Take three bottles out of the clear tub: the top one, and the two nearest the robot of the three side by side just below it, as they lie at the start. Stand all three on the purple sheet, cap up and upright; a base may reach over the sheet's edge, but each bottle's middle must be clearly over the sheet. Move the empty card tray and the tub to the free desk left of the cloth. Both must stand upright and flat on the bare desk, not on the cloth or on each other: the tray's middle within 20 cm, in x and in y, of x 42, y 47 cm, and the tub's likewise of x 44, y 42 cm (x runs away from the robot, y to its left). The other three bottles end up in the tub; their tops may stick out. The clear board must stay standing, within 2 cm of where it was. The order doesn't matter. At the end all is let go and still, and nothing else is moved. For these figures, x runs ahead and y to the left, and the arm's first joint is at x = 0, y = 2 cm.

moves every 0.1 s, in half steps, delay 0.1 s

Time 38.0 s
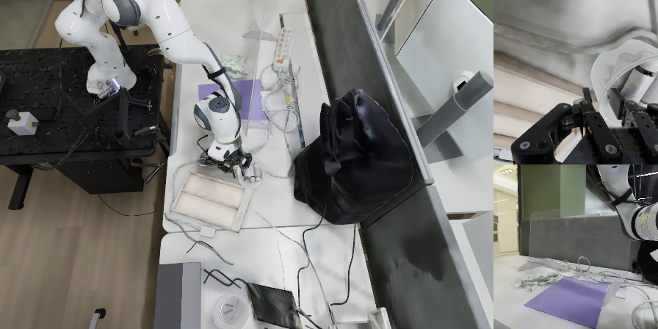C563 R498760368515596475597490521027e423635455

R498500499500500500473
R498500499500500500483
R498500499500500500493
R498500499500500500495
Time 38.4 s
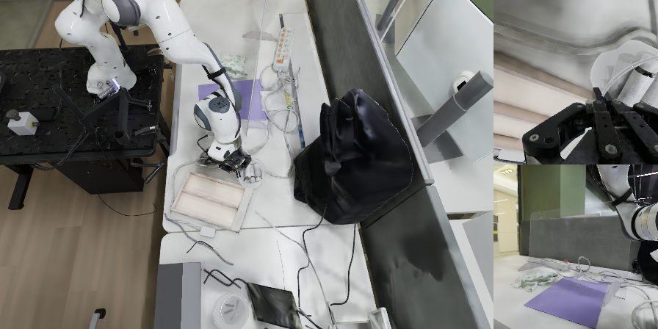C563 R498761368515596475597490521005e423635455

R498500499500500500495
R498500499500500500495
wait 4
R498490499
R500482500
R498466501
R498450501
R488424505499498502495
R479400511
R466384520
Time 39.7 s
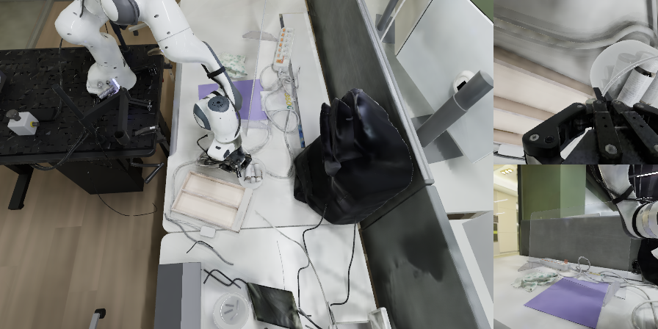C563 R498756366517595474597489522005e422632455

R455376529
R458402532
R463432530
R471460525500500506495
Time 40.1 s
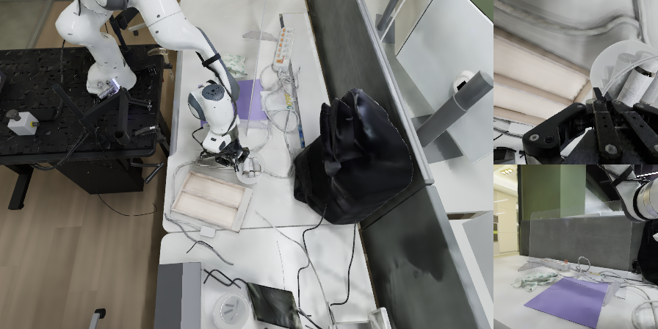C563 R496743367518595475597488522005e418625458

R476478521500500506495
R481484516500500506495
R484480512
R489478510
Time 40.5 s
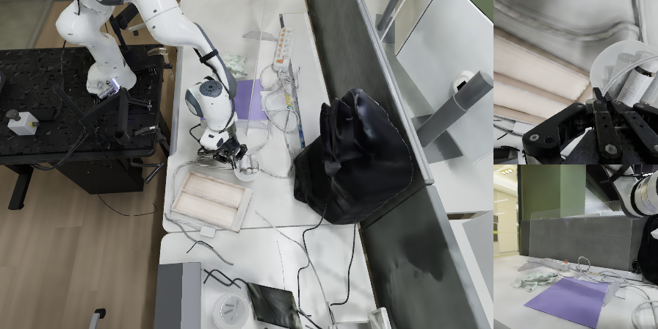C563 R494743369516596475597490523005e416622460

R492480506
R497486505
R497494503
hold
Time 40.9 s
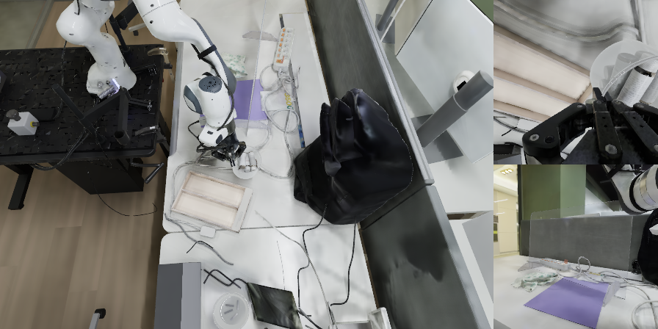C563 R492740370515596475597490522005e415620461

R501506498
R503506497
R505504495
R505504495
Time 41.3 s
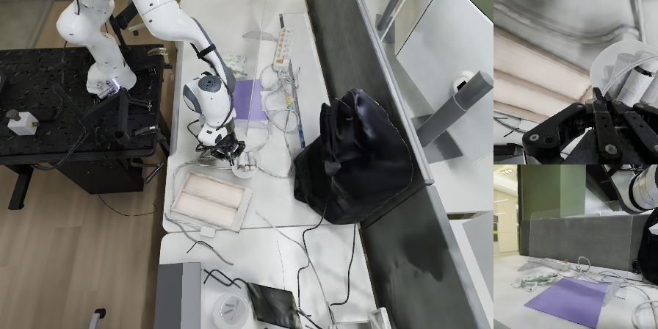C563 R492740370515596476597491522005e415620461

R505504495
R505504495
R505504495
R505504495
R505502495
R505502495
R505502495
R505500495
R505500495
R503500497
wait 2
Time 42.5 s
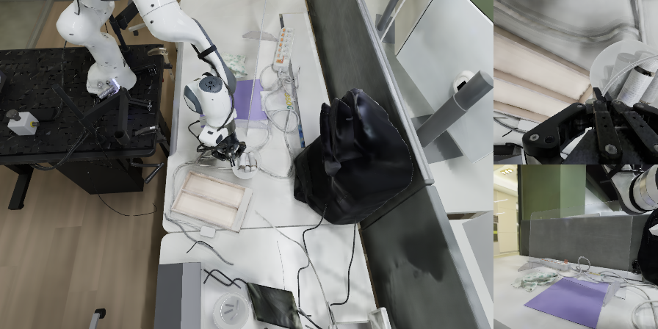C563 R493740370515596475597491522005e415620461

hold
R477496517
R454492533
R418488561500498500495
R386480588
R363470625
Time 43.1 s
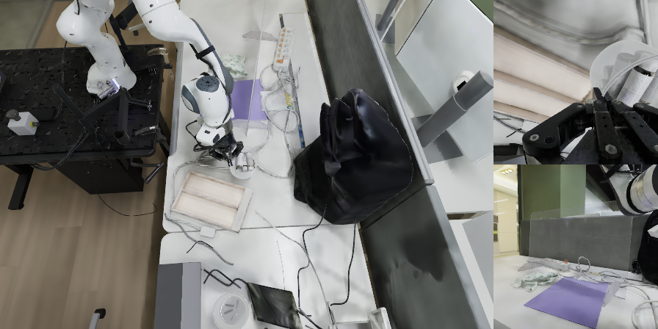C563 R487741372514595474597491521005e413617463

R350464655502494499495
R358462686504492499495
R369464707505492497495
R396470723507494496495
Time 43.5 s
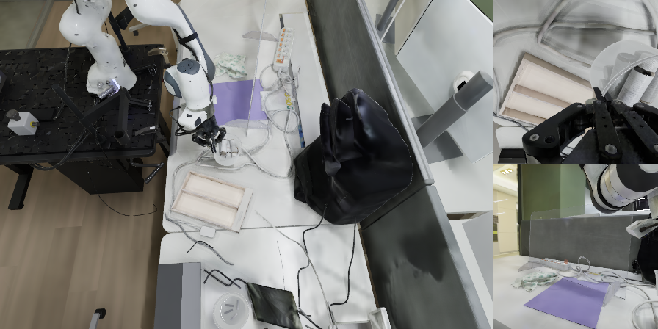C563 R470738390513595472597493523005e402605472

R418476731508494494495
R447484732508494494495
R468490731510496492495
R485494730512496493495
